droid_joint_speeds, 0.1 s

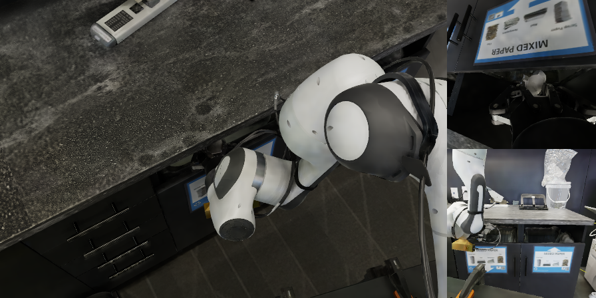R joints -5 63 24 -110 -156 124 148, 631 189 -151, 84 -6 -54, 3 100 -5, 45. Camera 104 291 865, 45 -11 -89, -23 -97 0

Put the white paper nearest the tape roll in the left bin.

[0.02, 0.08, 0.01, 0.10, 0.00, -0.06, 0.03, 0.93]
